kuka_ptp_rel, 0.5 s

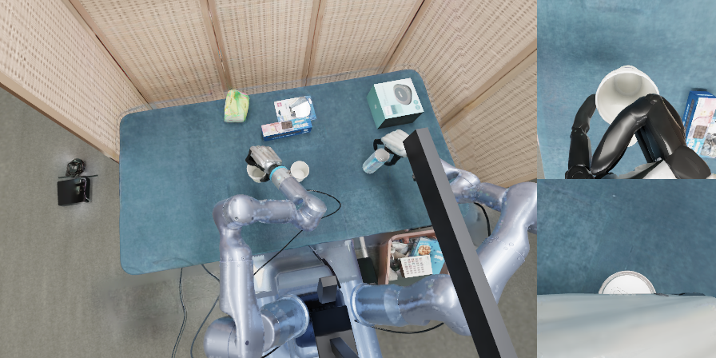R joints 44 -58 4 -78 -89 31 23, 453 -333 134, -15 40 -90, 94 35 0, 55, tips -21 87 127, -34 131 143, -36 73 93, -45 82 72, -60 80 61. L joints -98 -90 -29 -88 -41 97 92, 448 128 202, 0 0 -100, 99 13 0, 73, tips 33 78 131, 46 140 137, 41 79 82, 52 86 67, 65 83 53. Camera 139 135 1113, 28 -4 -96, -15 -99 -1

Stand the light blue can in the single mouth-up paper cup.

R: PTP_REL {A1 1.84, A2 4.53, A3 0.39, A4 -4.10, A5 -1.22, A6 -1.23, A7 1.84}
R: GRIP(44.2)
L: GRIP(69.3)
